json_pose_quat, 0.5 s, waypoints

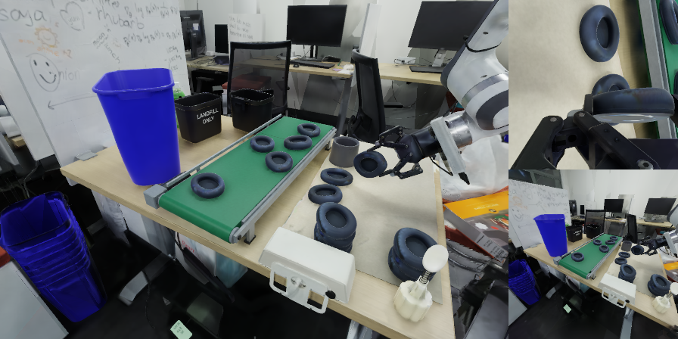R 531 -145 99, 56 61 -55, 63 12 77, 74. Camera 180 481 465, 72 -45 -53, -53 -85 0
{"arm": {"position": [0.531, -0.145, 0.099], "rotation": [0.082, 0.473, 0.744, 0.465], "gripper": 0.074}}

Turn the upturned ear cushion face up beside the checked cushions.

{"arm": {"position": [0.493, -0.050, 0.110], "rotation": [-0.181, 0.622, 0.567, 0.509], "gripper": 0.055}}
